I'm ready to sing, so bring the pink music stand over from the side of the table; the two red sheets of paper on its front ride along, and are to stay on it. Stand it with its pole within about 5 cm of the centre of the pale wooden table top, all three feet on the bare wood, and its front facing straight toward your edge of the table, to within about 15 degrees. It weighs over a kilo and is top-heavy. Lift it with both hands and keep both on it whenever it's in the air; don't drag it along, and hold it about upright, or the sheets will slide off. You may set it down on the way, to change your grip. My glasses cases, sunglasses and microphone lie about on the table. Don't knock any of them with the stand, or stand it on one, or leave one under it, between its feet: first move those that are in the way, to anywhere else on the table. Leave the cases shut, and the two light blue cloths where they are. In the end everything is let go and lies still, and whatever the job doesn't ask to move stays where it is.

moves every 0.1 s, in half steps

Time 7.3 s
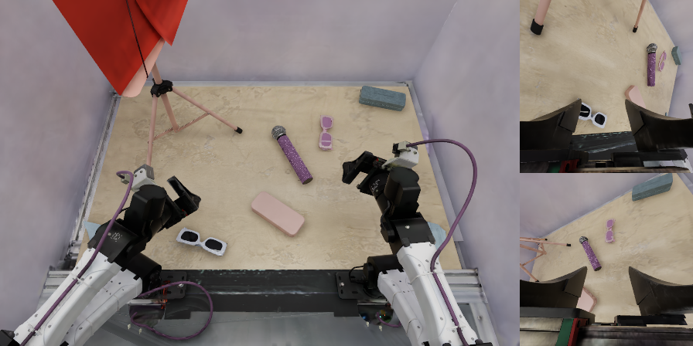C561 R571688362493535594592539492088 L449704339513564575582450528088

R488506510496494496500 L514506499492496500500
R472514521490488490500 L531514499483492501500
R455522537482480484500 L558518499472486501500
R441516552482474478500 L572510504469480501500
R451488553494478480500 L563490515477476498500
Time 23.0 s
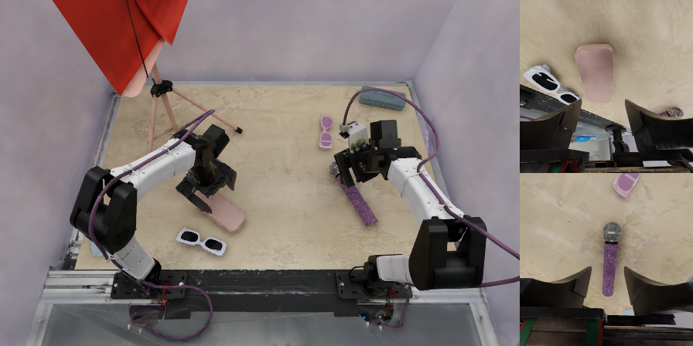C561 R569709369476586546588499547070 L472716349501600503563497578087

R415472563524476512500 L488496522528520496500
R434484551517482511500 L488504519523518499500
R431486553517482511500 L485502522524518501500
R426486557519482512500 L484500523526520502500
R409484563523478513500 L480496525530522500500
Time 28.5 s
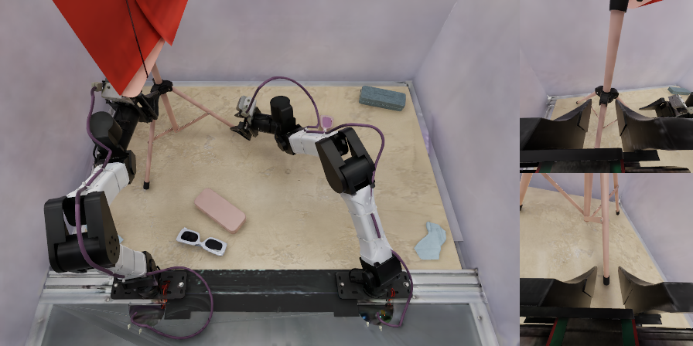C561 R480713421408519535529470591046 L424666408521485597597491478047

L515466519523508513500
L515472514519506512500
L514476508517506511500
L514476505516506509500
L514478505514506508500
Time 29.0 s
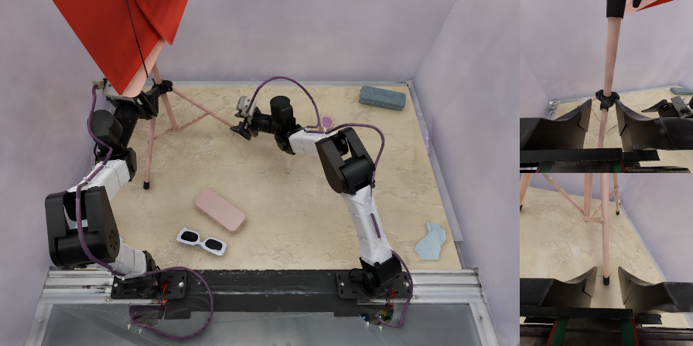C561 R480713421408519535529470591046 L425665410522482596597494477047

L514480505514506508500
L513482504513504507500
L507484501510504504500
L503486500506502503500
L500492500
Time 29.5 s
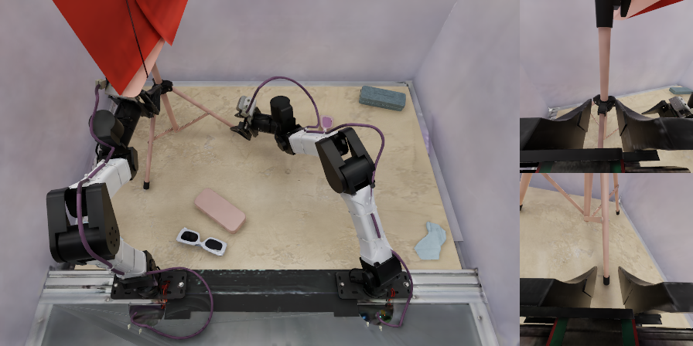C561 R480713421408519535528470591046 L426662410526477594596499474047

hold
L497504500
L497506500
L497506500
L497506500
L497506500
L499506499
L500506500
L500506500
L500506500
L500504500
hold
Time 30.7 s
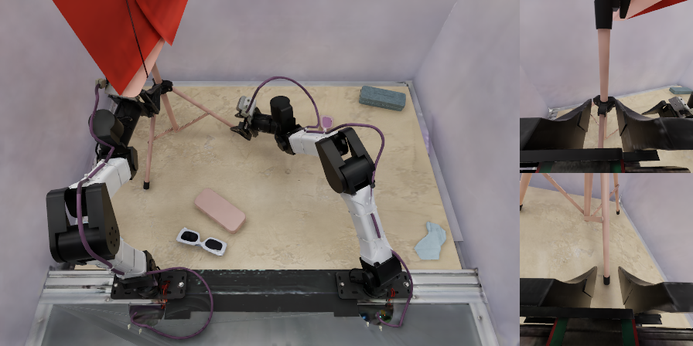C561 R480713421408519535528471591046 L426662410526478594596499473047

hold
hold
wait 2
R482500505 L505494515
R464504510 L511488535
R440508515 L518482557
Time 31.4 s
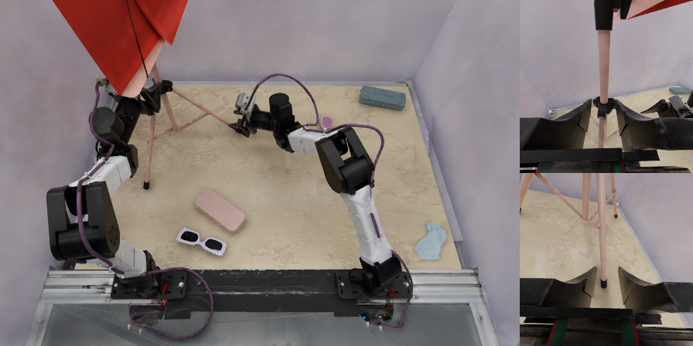C561 R478710423408517535528468590046 L427661413526477594596499473047

R423528513 L522480573
R424546508491502495500 L521488571
R434552510488504495500 L515492566
R455548510488506495500 L509494549
R471538511490506496500 L504496539
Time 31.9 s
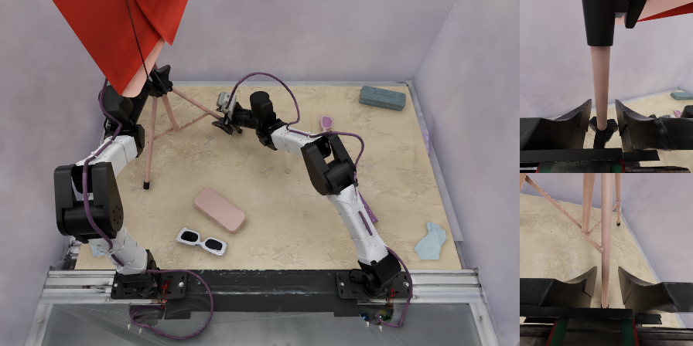C561 R464711426407516533527467591046 L432658424527477593596498471047

R483534506490506496500 L501498525
R490528502490504496500 L501500517
R493526496491504497500 L500502511
R494526495491504497500 L500502508
R493526493491504497500 L502500507
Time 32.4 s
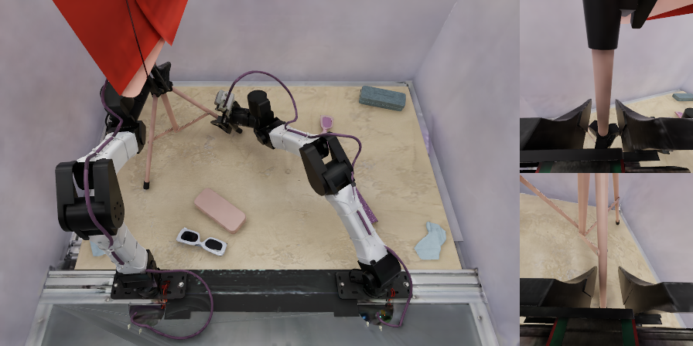C561 R463712428408517534528468591046 L432658427526478594596498473047

R493526493493502499500 L500500506
R494524492493502499460 L500500503501498501460
R497520494496502499460 L499498501501500501460
R501510499497502500467 L500498500503500500465
R503506500499500499490 L497498500501498499484
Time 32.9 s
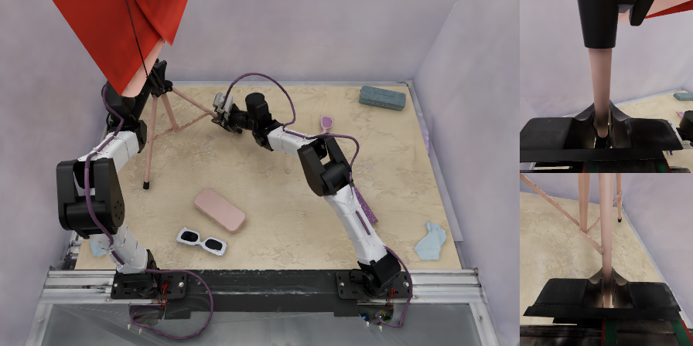C561 R462715427408519535528470591011 L432658427526478594596499473017

R503506500499500499490 L497498500501498499484
R501504499499500499490 L497498500501500499484
R501504499
R503504500
R500500500 L497480497508498500490
R500496500501500501490 L497460494514498499490
R500496500 L497462494514498499490
R501496501 L497462494513498501490
L497462494513498501490
R500496500 L498462496513498501490
L498462496514498499490
R500496500 L497462494513498501490
L497462494513498501490
L498464496513498501490
R501488501 L498444493517498499490
R499480501 L497424489523498499490
R500466503 L498410487524498501490
R500452503 L498394487524498501490
R499436501 L498380487523498499490
R500422500 L497366486523498499490
R500410500 L495362485523498499490
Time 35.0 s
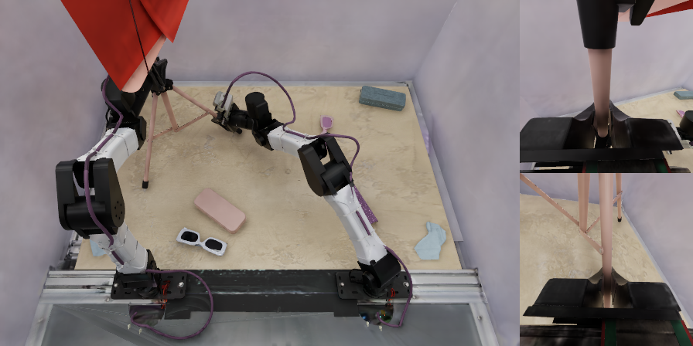C561 R462714427408520535529472592011 L432658429527482595596499473017

R501404501 L495360482521498498490
R500402503507498501490 L496362477524498498490
R499400504510498501490 L498364476524500498490
R499398504511498502490 L496366475527500498490
R500396506513498504490 L496366475527500498490
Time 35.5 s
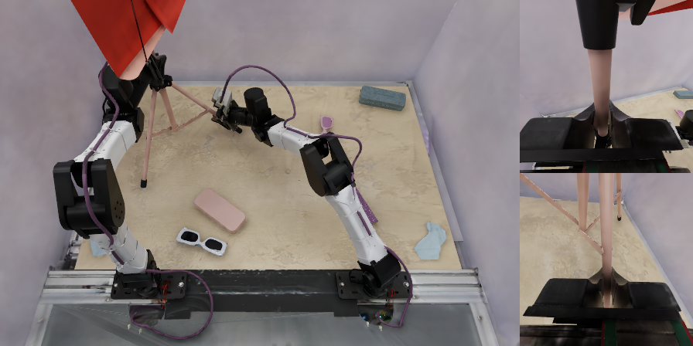C561 R462712426409523534528476593011 L432656430526488596596497474017

R500398506514498505490 L500368473528500499490
R499400507514498505490 L503376473527502498490
R499400507517500505490 L502382474524502498490
R499402507517500505490 L499384475525500496490
R499402507517498505490 L500384473527502498490
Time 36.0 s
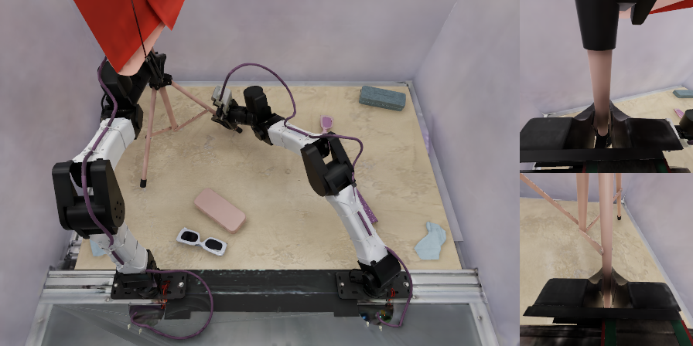C561 R463712426409525534528477593011 L432655431526491596596497474017

R499402507519498506490 L502384472527502498490
R499406507517498508490 L500386473530502497490
R497410509519498509490 L502386472528502499490
R495414509520498511490 L502388472528502499490
R490420510519498512490 L505394472528502502490
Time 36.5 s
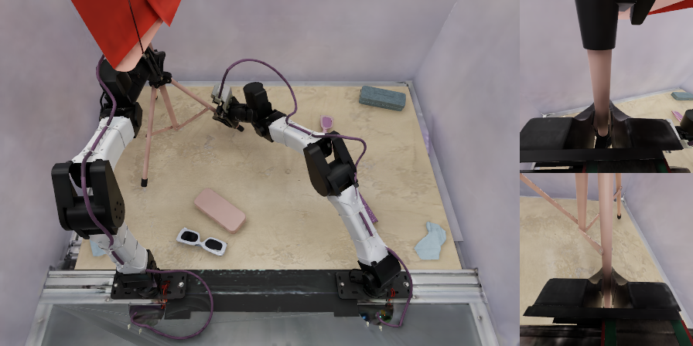C561 R464708426410528534528477593011 L432652431525489596596495474017

R489428512519498512490 L506402473527502500490
R489446509516498512490 L505422477523502502490
R492472506510498510490 L504450487516502501490
R494500500503498506490 L503480497508502500490
R497524497 L503506506
